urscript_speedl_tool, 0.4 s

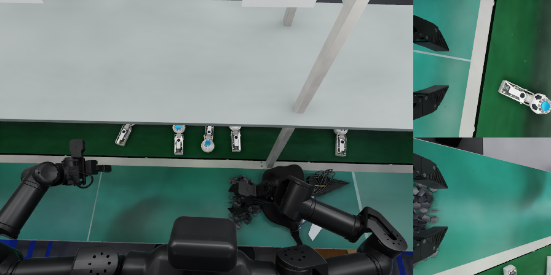R 100 1134 237, -54 84 2, 6 2 100, 72. L -475 1120 364, -3 97 25, 99 0 12, 66. Camera 1224, 0 91 42, 100 0 0

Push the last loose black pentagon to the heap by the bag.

speedl(in_tool([-0.059, 0.006, -0.185, 0.00, -0.18, -0.02]), a=5) # right
rq_move(0) # right
speedl(in_tool([0.000, 0.000, 0.000, 0.00, 0.00, 0.00]), a=5) # left
rq_move(99) # left
